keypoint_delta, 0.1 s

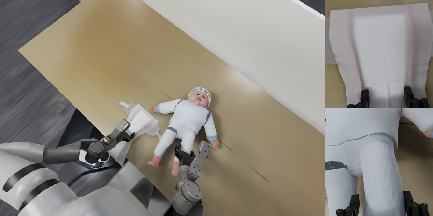R 105 764 28, 12 81 58, 86 20 -46, 59. L -177 917 136, 43 77 48, 74 0 -67, 47. Camera 937, 0 96 28, 100 0 0

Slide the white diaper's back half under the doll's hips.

R500500500535508482466492519 L503500497487500510512500488
